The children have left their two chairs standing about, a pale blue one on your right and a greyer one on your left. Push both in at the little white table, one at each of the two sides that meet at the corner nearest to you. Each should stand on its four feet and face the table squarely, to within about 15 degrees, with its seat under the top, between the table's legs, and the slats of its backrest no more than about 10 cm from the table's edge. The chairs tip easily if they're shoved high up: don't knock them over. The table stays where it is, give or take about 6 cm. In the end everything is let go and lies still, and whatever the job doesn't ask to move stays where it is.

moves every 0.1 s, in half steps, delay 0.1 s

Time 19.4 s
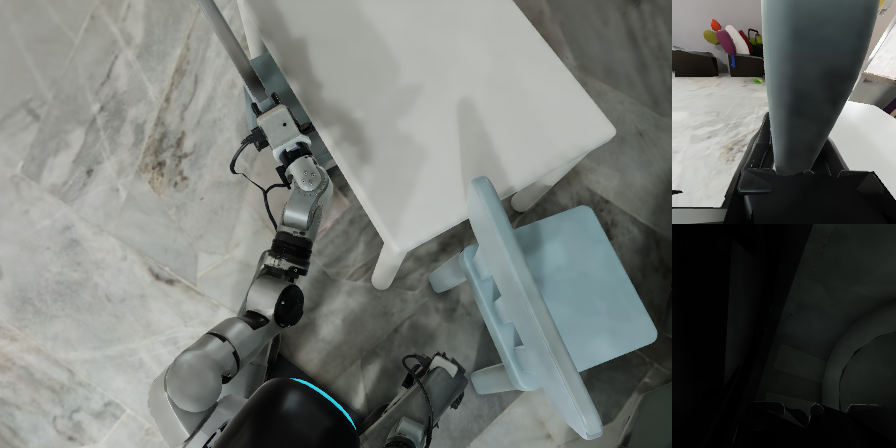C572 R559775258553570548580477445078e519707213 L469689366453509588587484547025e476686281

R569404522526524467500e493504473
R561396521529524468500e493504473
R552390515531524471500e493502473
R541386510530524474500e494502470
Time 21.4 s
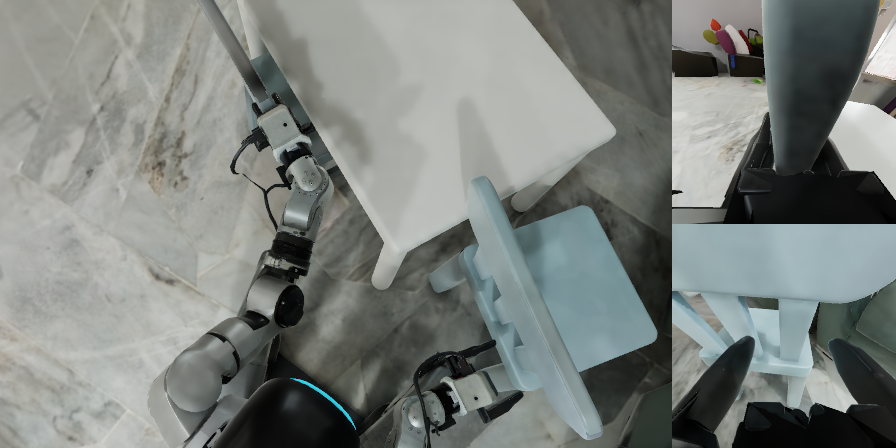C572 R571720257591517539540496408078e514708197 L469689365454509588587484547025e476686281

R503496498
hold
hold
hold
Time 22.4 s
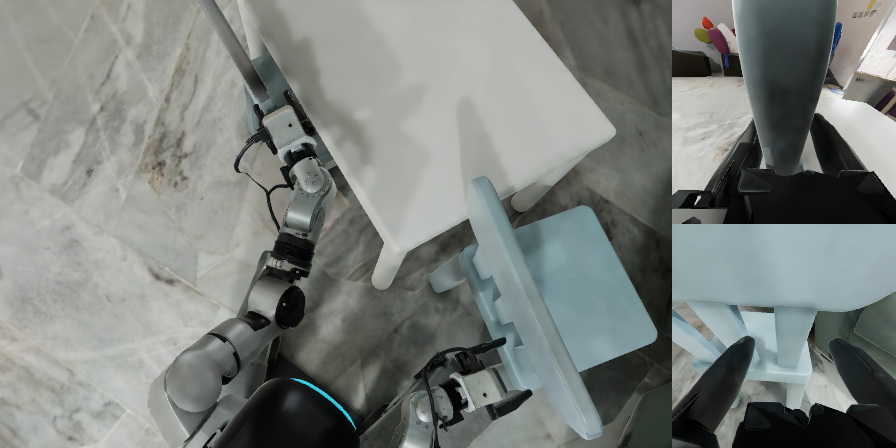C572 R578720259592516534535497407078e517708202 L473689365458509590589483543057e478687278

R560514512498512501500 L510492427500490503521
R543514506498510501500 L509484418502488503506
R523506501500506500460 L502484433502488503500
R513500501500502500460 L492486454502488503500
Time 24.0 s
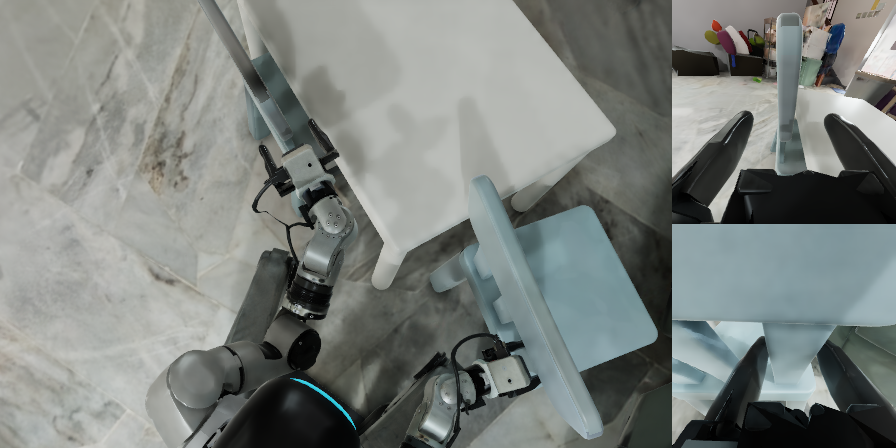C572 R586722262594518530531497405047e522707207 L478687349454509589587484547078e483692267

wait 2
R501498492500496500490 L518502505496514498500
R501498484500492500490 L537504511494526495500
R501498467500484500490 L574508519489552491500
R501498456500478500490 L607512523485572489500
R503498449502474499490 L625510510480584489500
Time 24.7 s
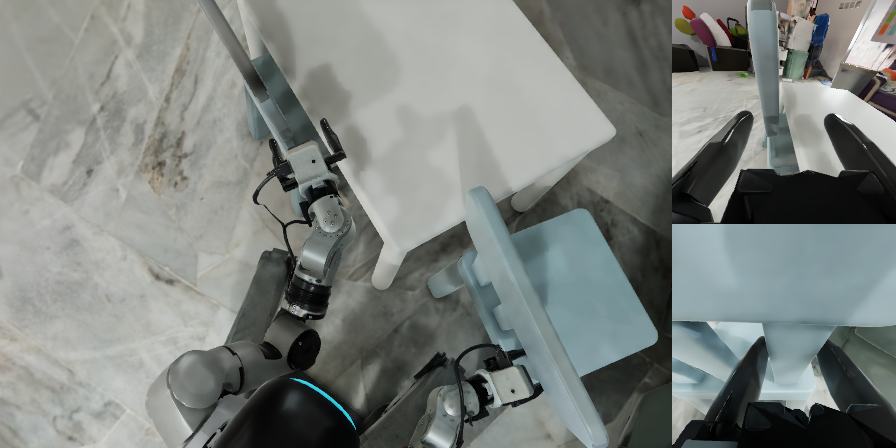C572 R586722256592518536537497407047e522706201 L488689352478515596595483524078e482692268

R506498449502472499490 L628508498480586492500
R512498450503470500490 L631500474482588495500
R516498450501470502490 L628498459483588500500
R525498453501470502490 L621494439488590504500
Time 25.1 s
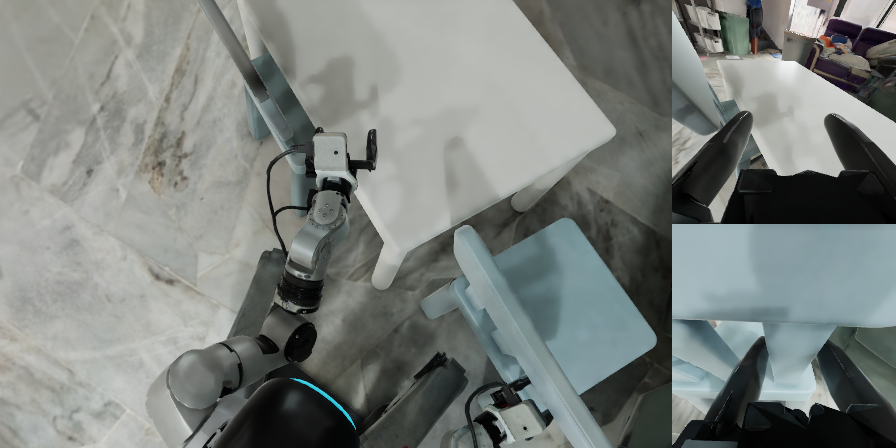C572 R589722246585518549550496414047e523703189 L509690350527526593596482477078e480691271

R532498458503470500490 L613492428490590507500
R540498474503470500490 L603486410496590508500
R546498485503470500490 L592486401500590510500
R546498507501470502490 L578478392507590507500
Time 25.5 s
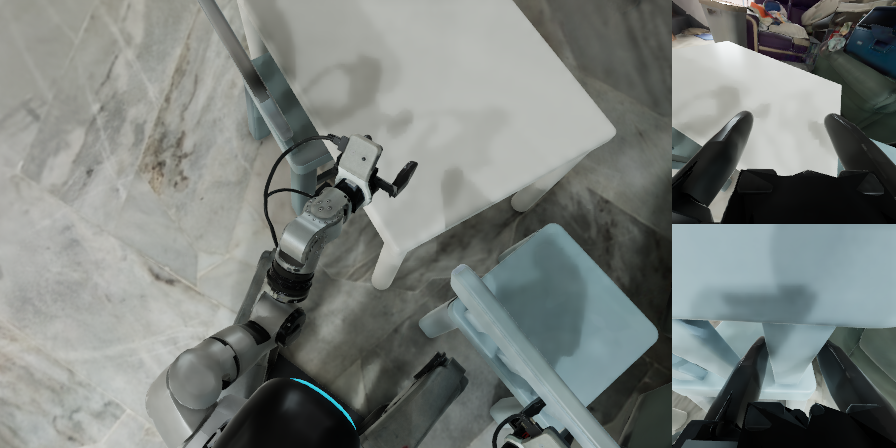C572 R596722241576518562564497423047e528700186 L526688338568531566572486432078e475690278

R543498523503468500490 L567480387509590506500
R530500540503470500490 L553474380514590502500
R518500546502470499490 L540470376516588499500
R503500539500476500490 L521462377521586492500
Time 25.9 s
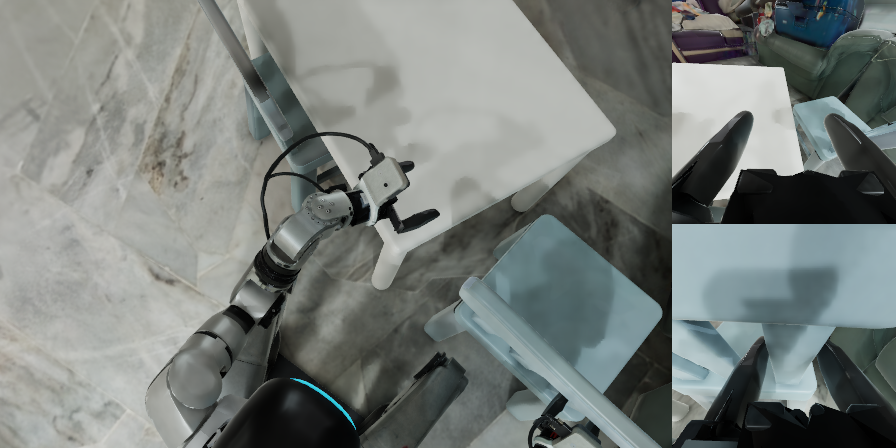C572 R604722246567518572573498432047e536698192 L536685320591532525528497404078e468688284

R496500532500480500490 L510458375521586488500
R489498522500484500490 L492454381523584484500
R487498516502486499490 L482452383521580481500
R485498513502488499490 L474454404517568479500
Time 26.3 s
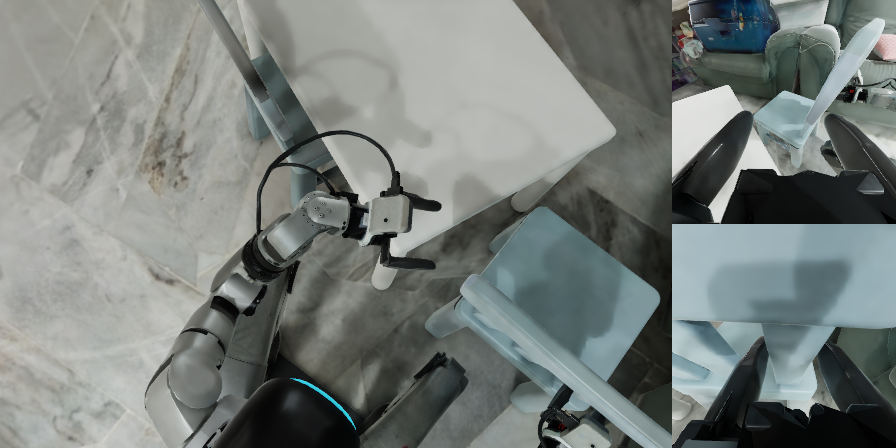C572 R606722249565518574576498435047e538697196 L537679299594527481477511403078e462686287

R485498513502488499490 L474458421512556479500
R485498513500488500490 L477466450508538484500
R485498513500488500490 L483472468504524488500
R485498513500488500490 L489478488500512490500
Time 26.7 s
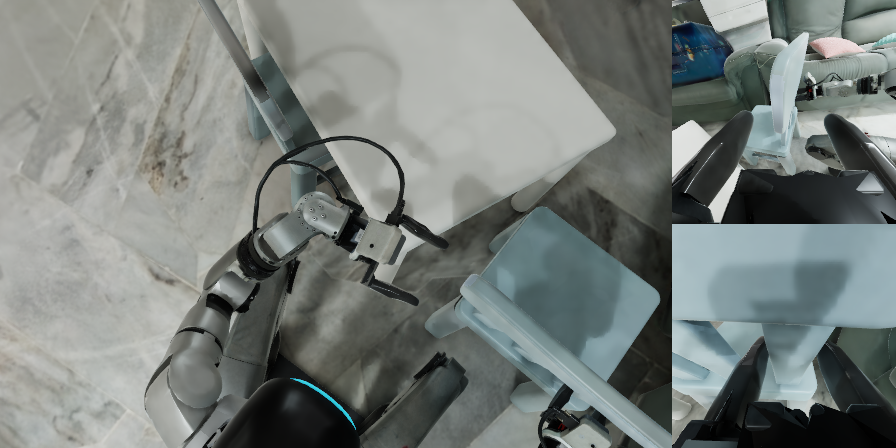C572 R605722249564518575576498435047e539697196 L534676288587523457453519414078e460685288

R488498511502490499490 L493480497499504491500
R493498505 L495482503498500494500
L495484503497500495500
R505498497 L495484503497500495500
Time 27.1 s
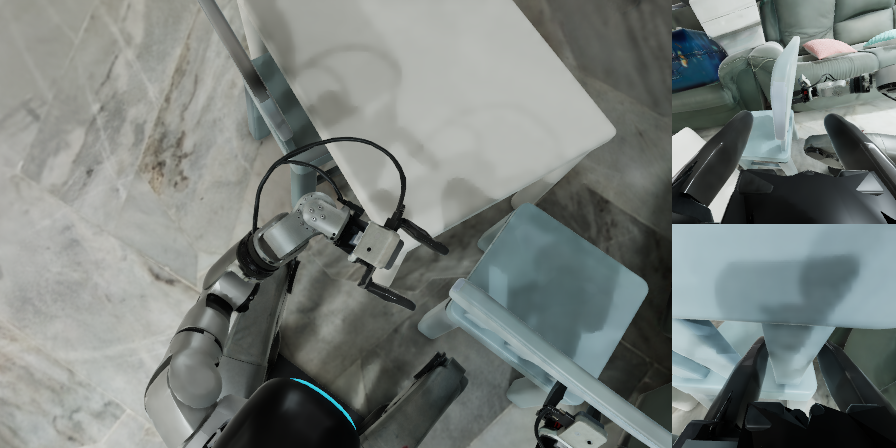C572 R603722251559518579580497440047e539697196 L534675287587522455451521415078e460685288

R505498497 L496482505497500495500
R505498497 L496484505497498495500
R505498497 L498490504
R505500497 L498496504
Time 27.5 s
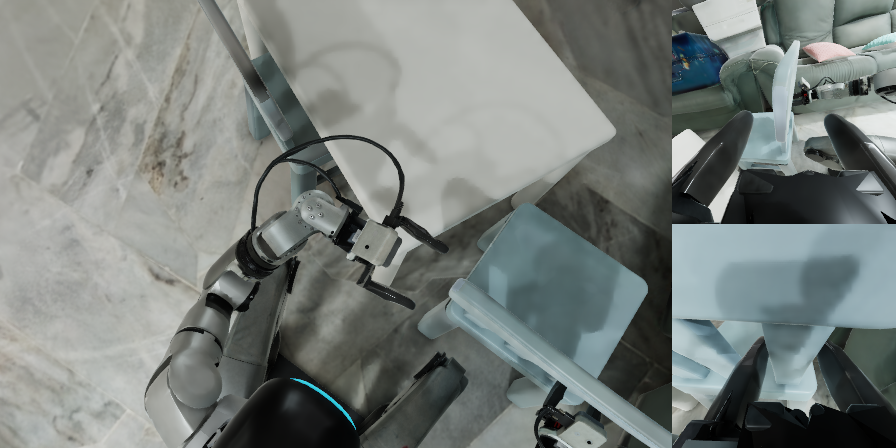C572 R603722251559518579580497440047e539697196 L534673287587520455451520415078e460685288

R505500497
R503500498
R503500498
R503500498
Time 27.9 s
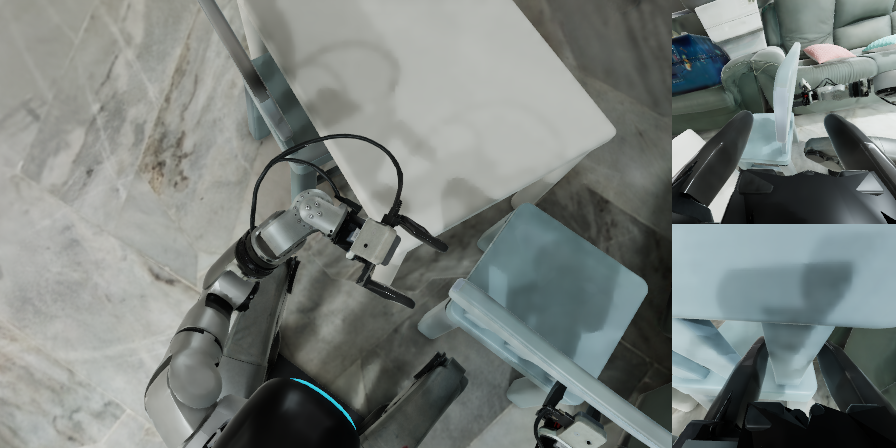C572 R603722251559517579580497440047e539697196 L534673287587519455452520415078e461685288

hold
R502500499498502501523 L523506494500512500500
R502500499498502501523 L545510488500522500500
R491502487498500501519 L563518475501522502500
R482512471 L567524467502516503500
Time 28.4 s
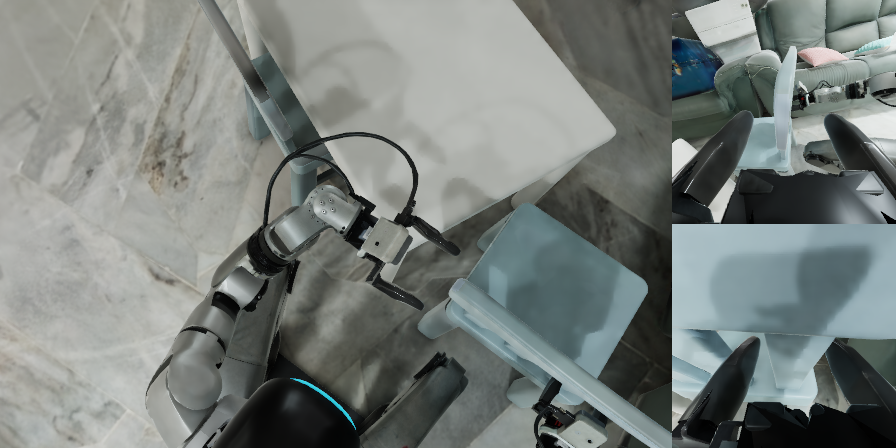C572 R603721251560516579580497440069e537697194 L540673285583518447444520419078e466683287

R460506447 L567522460502512503500
R448500429 L568520457503508500500
R452494438 L553516468503506500500
R465488456 L537512476
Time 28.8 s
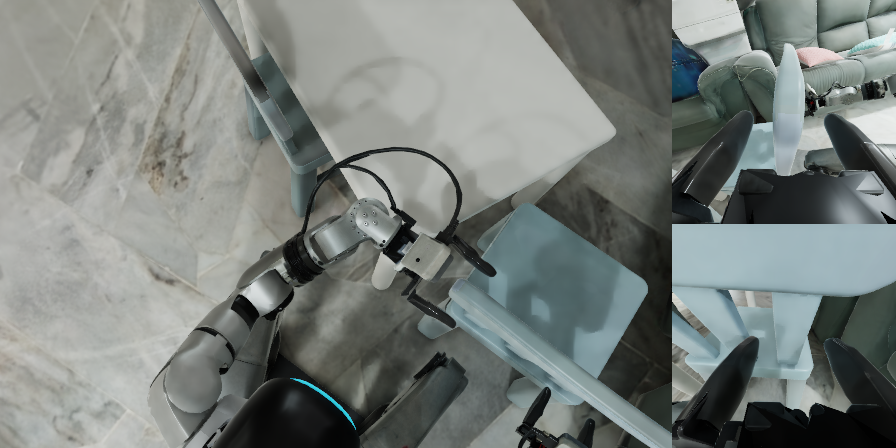C572 R594723240559519579580496441069e532697185 L551677278580518442440519423078e474681285

R483492475 L519506489503502500460
R491500484 L510502490503502500460
R499506491 L504498492503502500460
R499510488 L504496492504502499460
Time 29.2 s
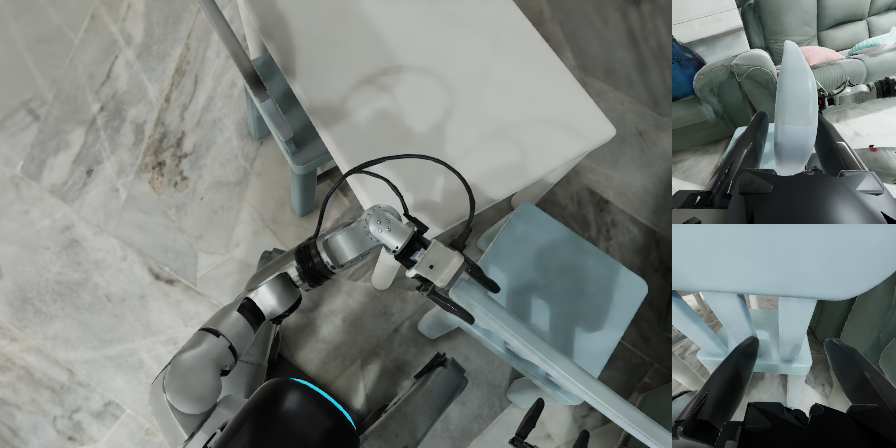C572 R592720239559516579581496441069e529696181 L553678277580519442439519423031e477681284

R499512488499504506500 L504496492504502499469
R499512488499504506500 L504496492504502499476
R499510491 L503496493502502499476
R498506494 L503496493502502499476
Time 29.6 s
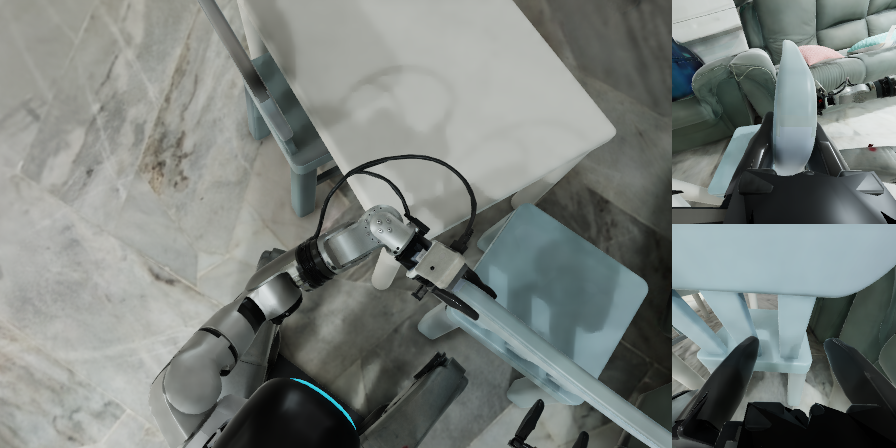C572 R592721238559517579580497440069e529696181 L554678277579519442439519423025e477681284

R499504496 L502496496
L500496497
hold
hold
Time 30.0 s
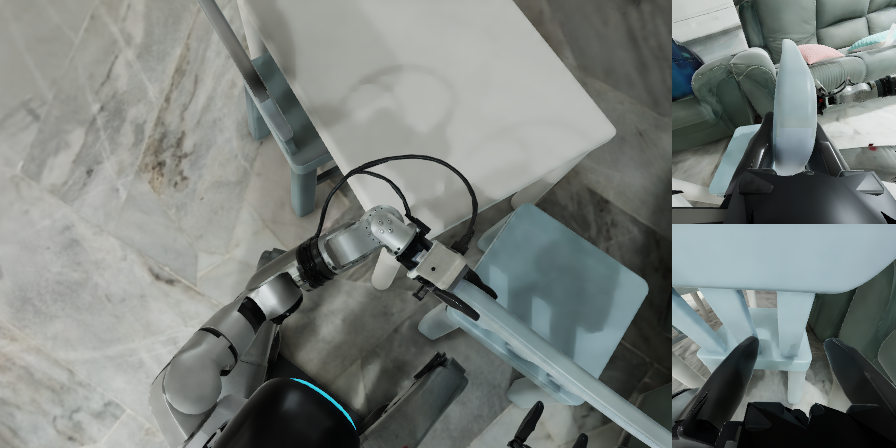C572 R592722237560518578580498440069e529696180 L554678277579520442439520423025e477681284

hold
L498498497500496497490
L495498493500492497490
L491498484499480498490
L488498476500472500490
L489496474498462501490
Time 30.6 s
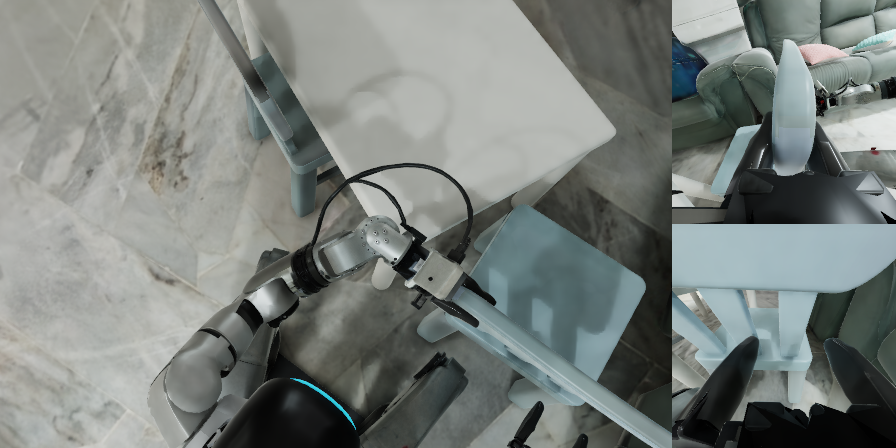C572 R592722237560518578580498440069e529696180 L552678273583519448445521419025e475685282

L489498478500458500490
L491496480500454500490
L491496484502452499490
L499498491502448499490
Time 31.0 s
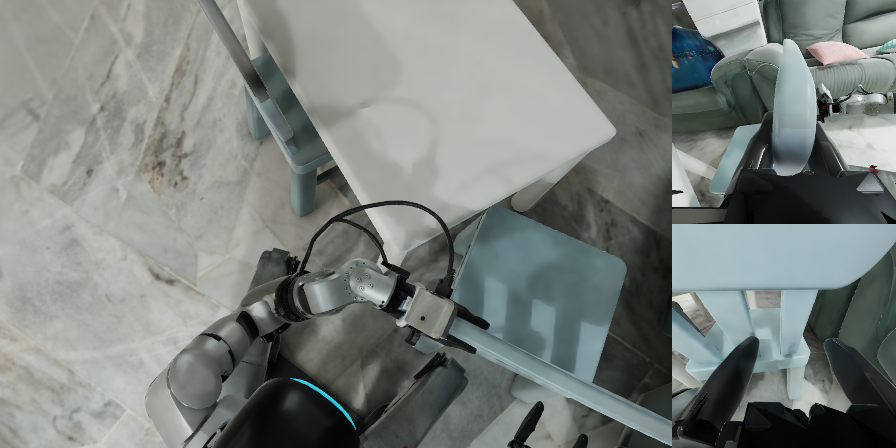C572 R592722237560518578580498440069e529696180 L550678265592521466462519410025e475691277

L501498494503448498490
L510500500504448499490
L515500507504448499490
L514500517504458499490
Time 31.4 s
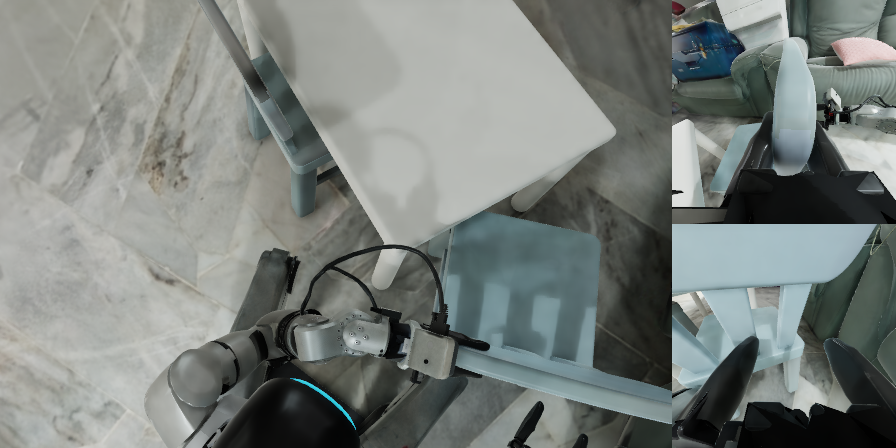C572 R592722237560518578580498440069e529696180 L551678259597522487483519403025e480694268

L510500525503466498490
L505500528503476498490
L502500528503482498490
L501498526503486498490
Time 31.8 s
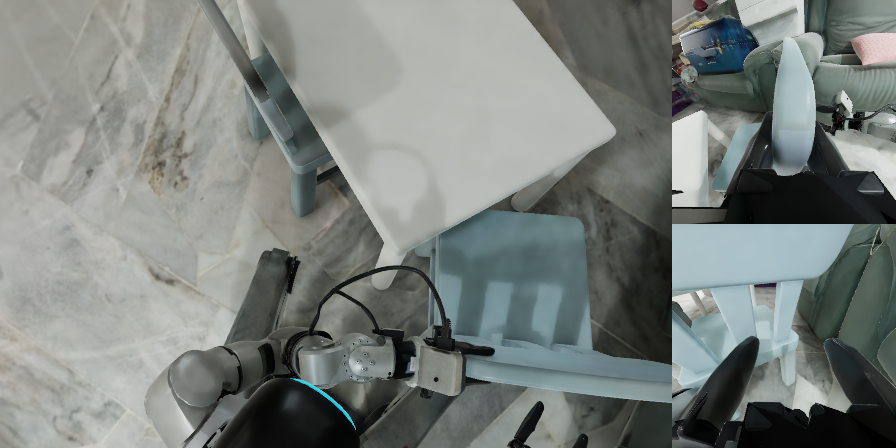C572 R592722237560518578580498440069e529696180 L552678259598522496491520402025e482694264

L501498526503486498490
L501500526503486498490
L501500526503486498490
L500498524502488496490
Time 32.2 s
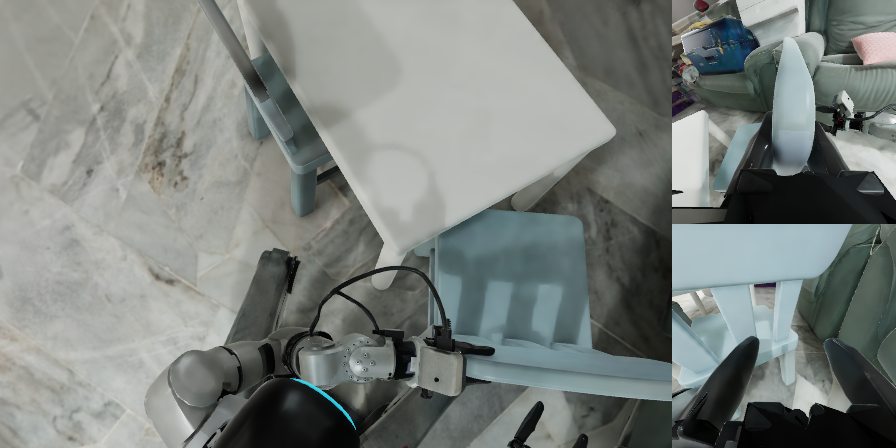C572 R592722237560518578580498440069e529696180 L553678259598522497492521403025e482694264

L499500523500488497490
L499498516502492499490
L500500507
hold
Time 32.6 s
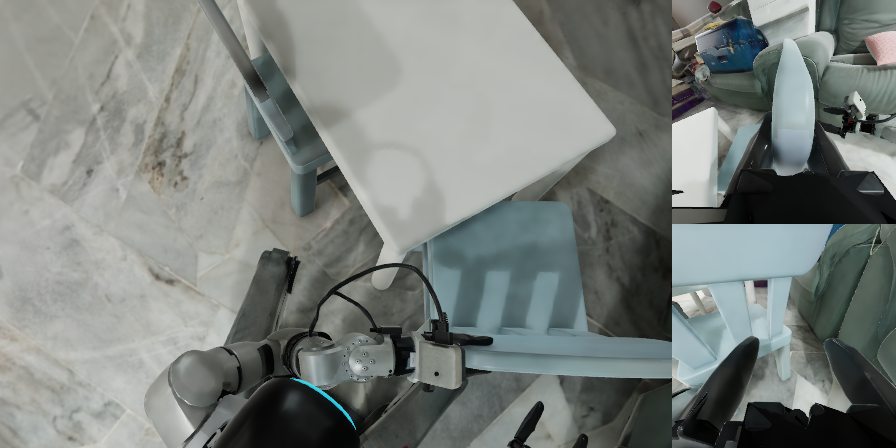C572 R592722237560518578580498440069e529696180 L552677263598521504499522402025e482694263

L500500493
L500500493
L500500493
L500500493
L500500493
L500500493
L500500493
L501500494
L504500492498500501490
L509500491497494500490
L520500493499484498490
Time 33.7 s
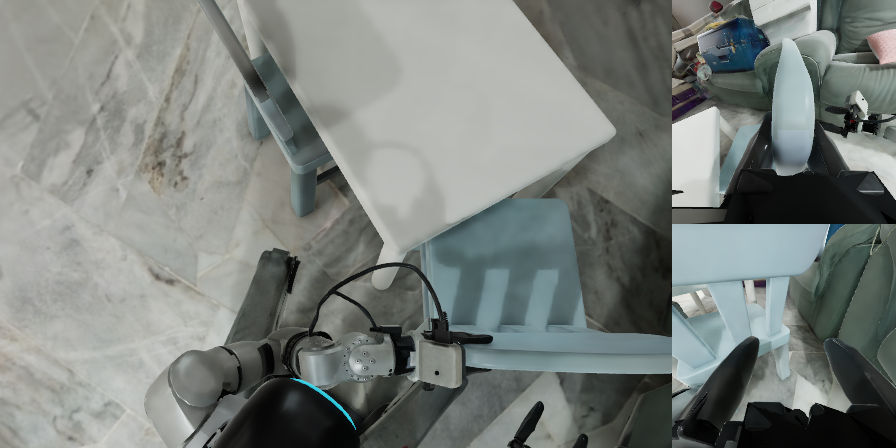C572 R592722237560518578580498440069e529696180 L553677262598521505500522402025e483694262

L530498498499474498490
L540500516500466500490
L549500534502460499490
L553500565503456498490
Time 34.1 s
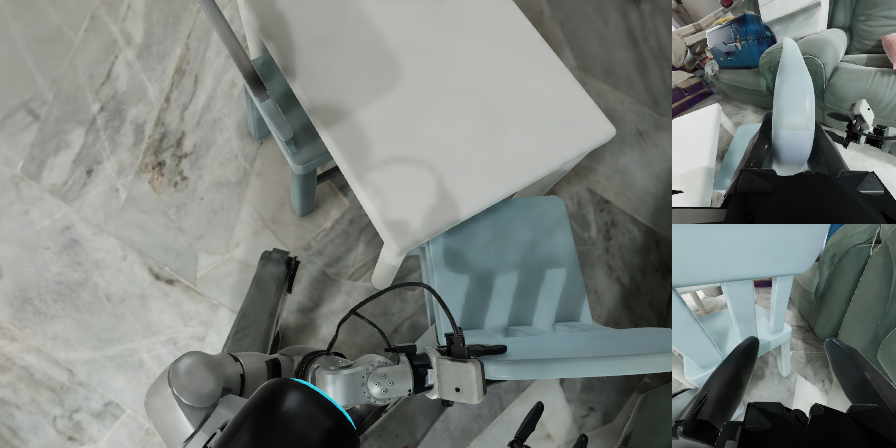C572 R592722237560518578580498440069e529696180 L560677260596522515511521403025e487691256

L554500591504452499490
L542500615504454499490
L530502623503458500490
L511500624502464499490
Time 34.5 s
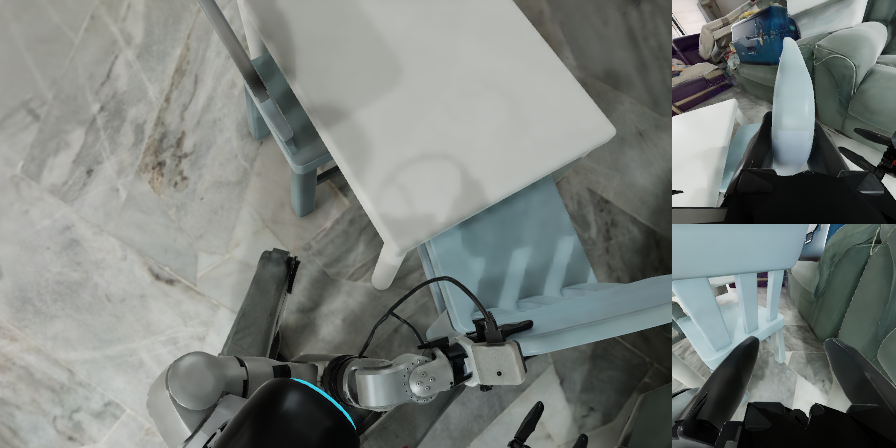C572 R592722237560518578580498440069e529696180 L568677273591521535530521407025e491687255

L498502619502470499490
L487502610502476499490
L480500600503480500490
L481500581503484500490
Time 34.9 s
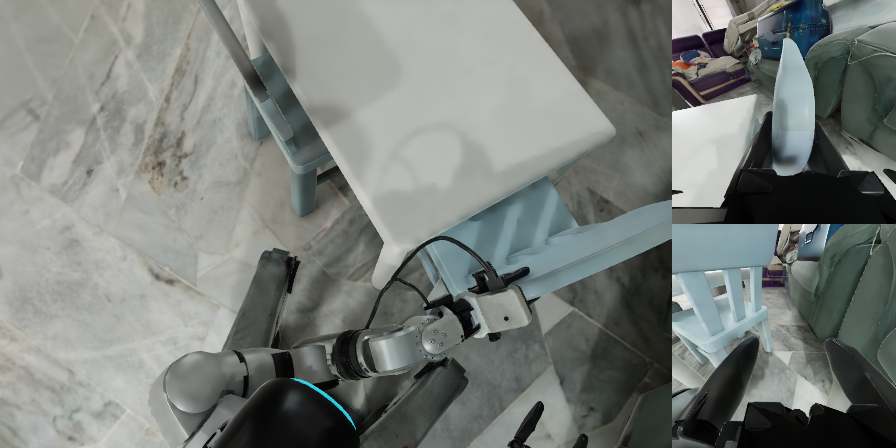C572 R592722237560518578580498440069e529696180 L568677291586521546542521412025e492684260

L483500566503488500490
L489500547503490500490
L490500534503492500490
L493500522503494500490
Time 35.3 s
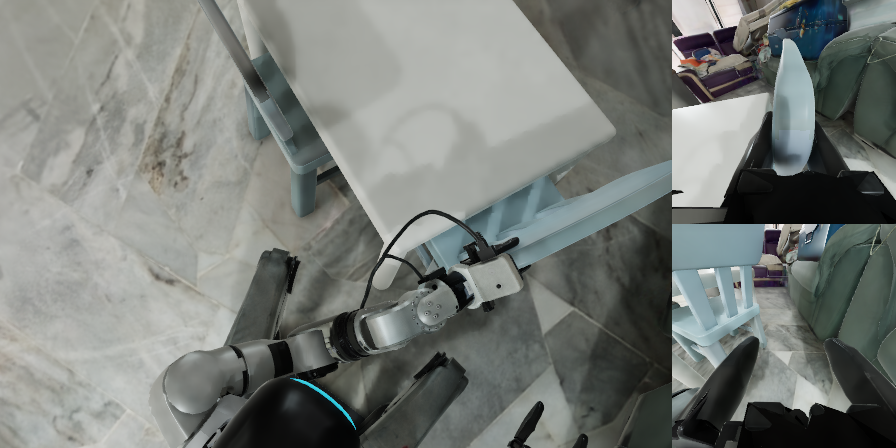C572 R592722237560518578580498440069e529696180 L566677299584521549546521413025e491684264

L493500517
L493502517
L493500515
L493500515
L493502515
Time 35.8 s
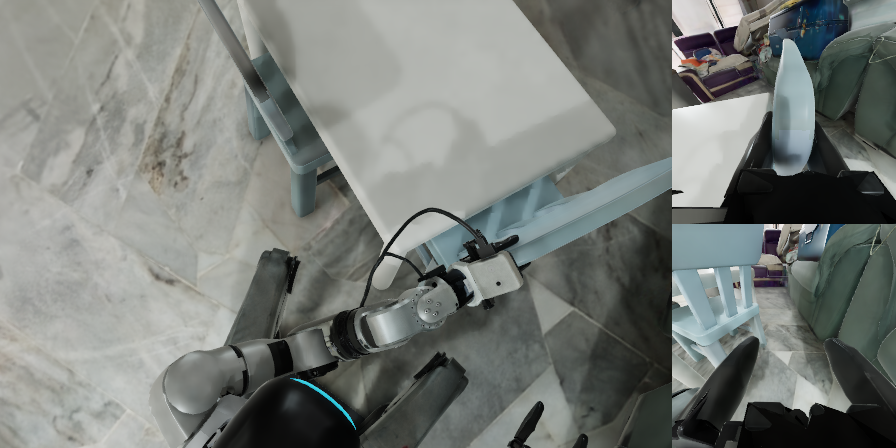C572 R592722237560518578580498440069e529696180 L566677299584521550546521414025e491684264

L495502513
L494500512
L494500509
L496500508
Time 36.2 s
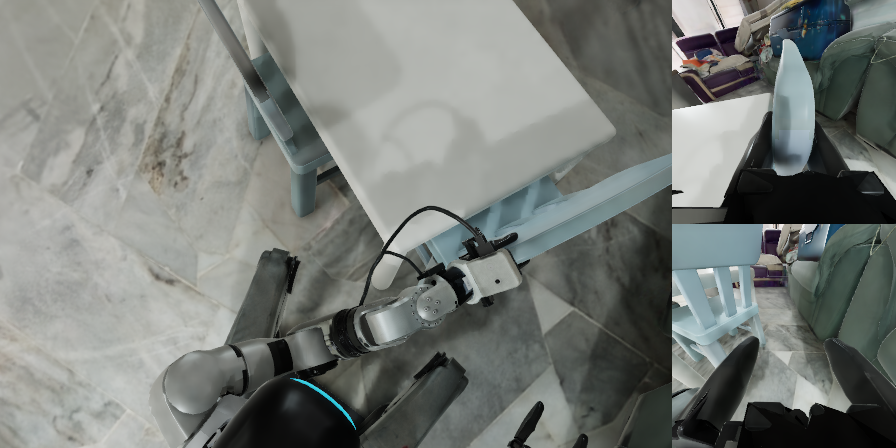C572 R592722237560518578580498440069e529696180 L566677300584520550546521414025e491684265

L496500505
L498500504
hold
hold
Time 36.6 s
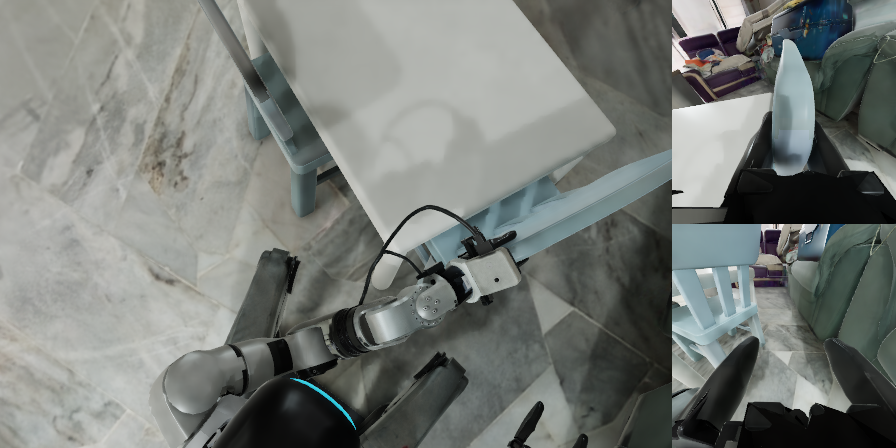C572 R592722237560518578580498440069e529696180 L566677301583520551547522415025e491684265

hold
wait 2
L500500500500500500521
L500500500500500500521
L504502495497504500516
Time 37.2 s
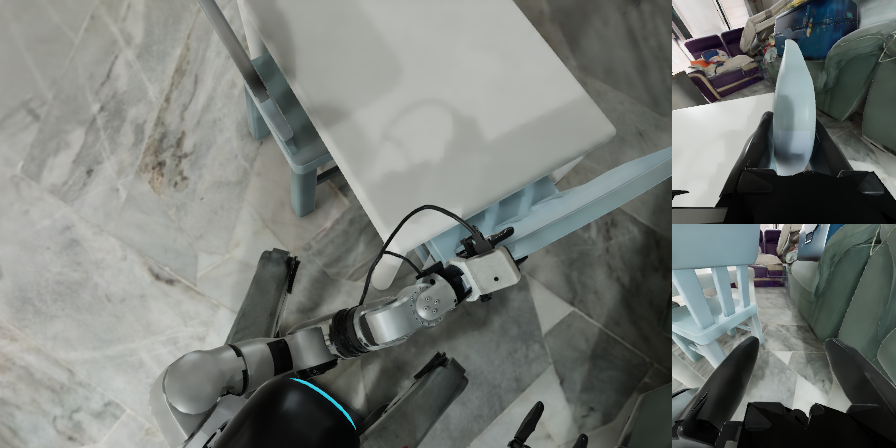C572 R592722237560518578580498440069e529696180 L564676304581519556552524418044e491684265

L511508480493510500500
L511508480493510500500
L509508481494508502500
L507506485496506501500
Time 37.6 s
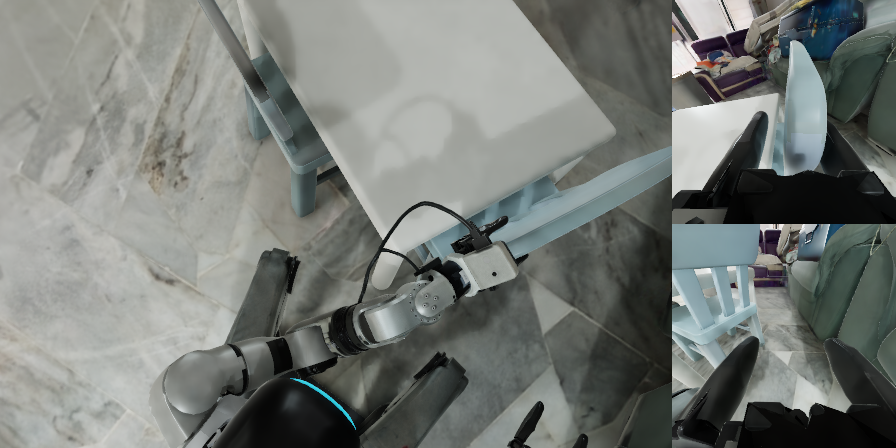C572 R592722237560518578580498440069e529696180 L564676303582519554550523417045e490684265

L486506480498504501533
L468504471498504501533
L446498462500502500519
L437492456
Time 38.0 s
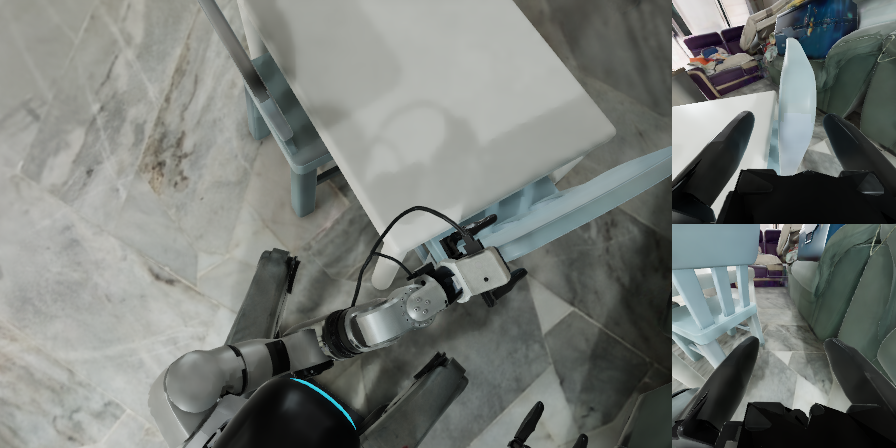C572 R592722237560518578580498440069e529696180 L560677299583520552549521415078e488687264

L431492458
L431494458
L447498469
L463502479
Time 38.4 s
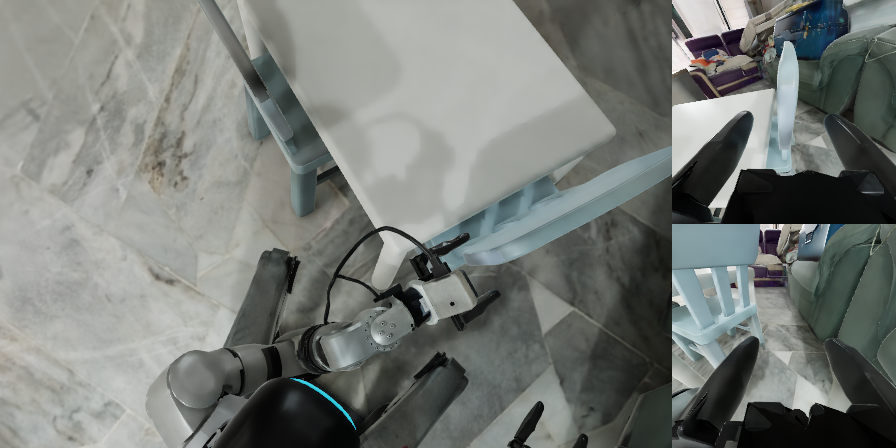C572 R592722237560518578580498440069e529696180 L549675292583519552548521415078e486692262

L481506494
L490508500
L495508503
L496510505
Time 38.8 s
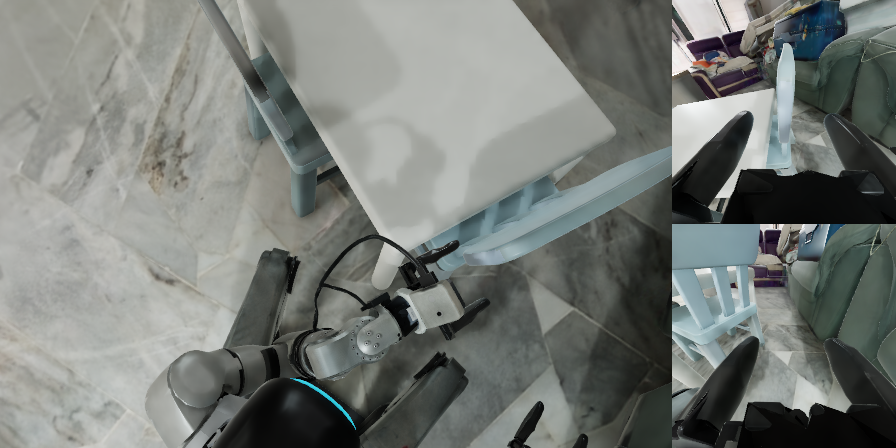C572 R592722237560518578580498440069e529696180 L547675290584518552548522415078e485692262

L498508504
L498508504
L498506504
L498506501
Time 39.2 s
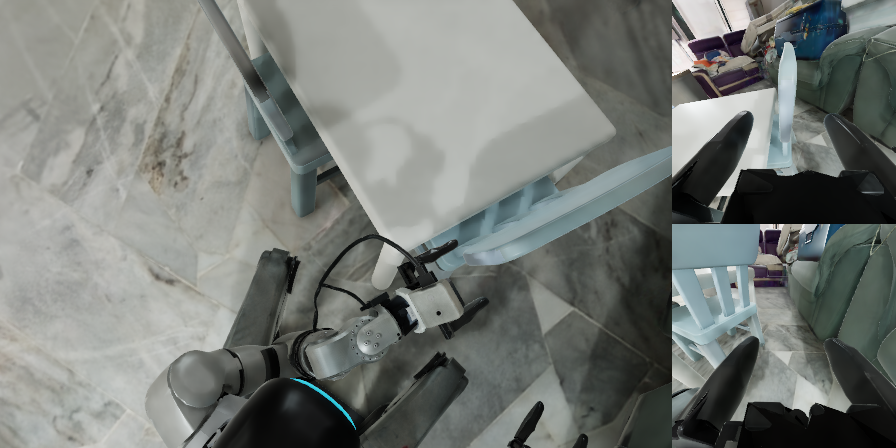C572 R592722237560518578580498440069e529696180 L547675291583519553549522415078e485692262

L500506500
hold
hold
hold
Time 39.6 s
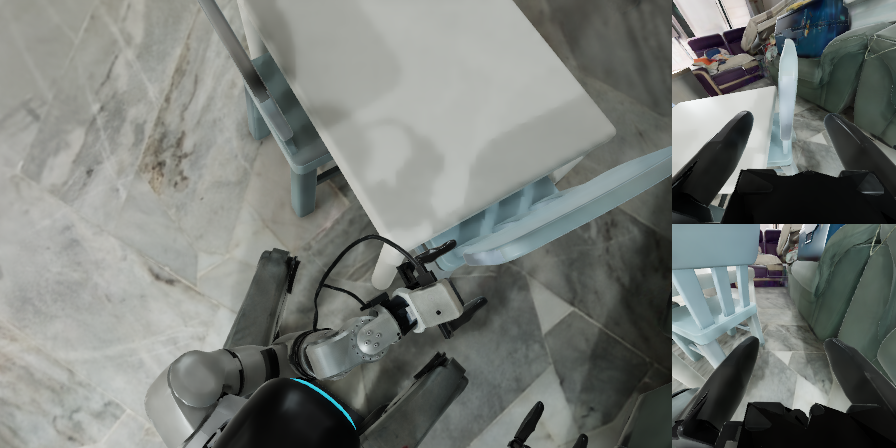C572 R592722237560518578580498440069e529696180 L546676291582520553549522416078e485693261

hold
hold
hold
hold
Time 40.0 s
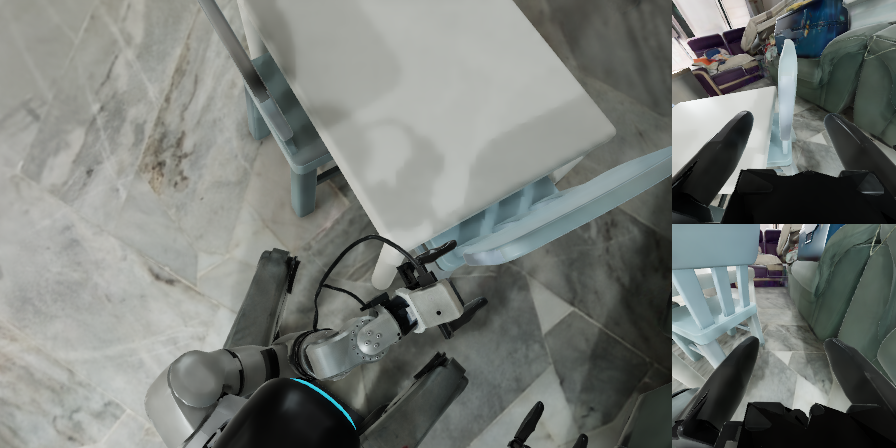C572 R592722237560518578580498440069e529696180 L547676291583520553549522415078e485693261

hold
hold
hold
hold
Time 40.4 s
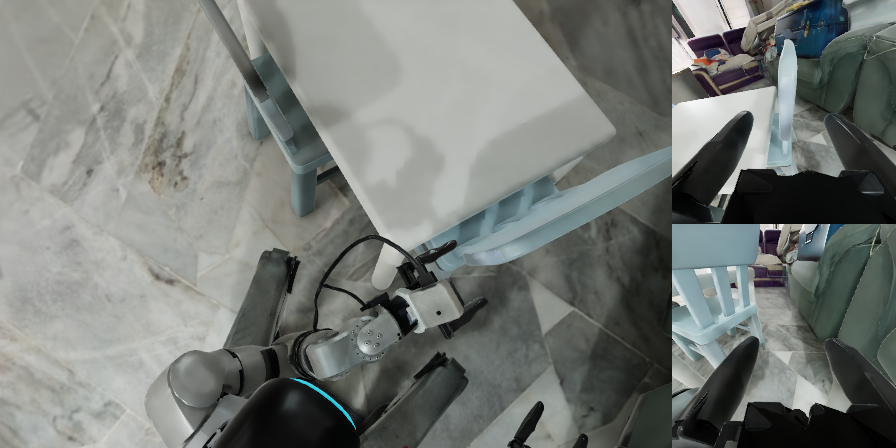C572 R592722237560518578580498440069e529696180 L547676291583520553549522415078e485693261

hold
hold
hold
hold
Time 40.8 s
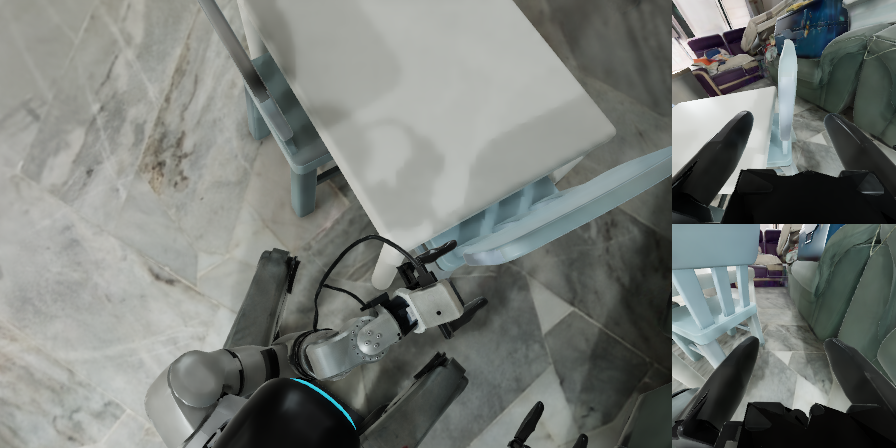C572 R592722237560518578580498440069e529696180 L547676291583520553549522415078e485693261

done
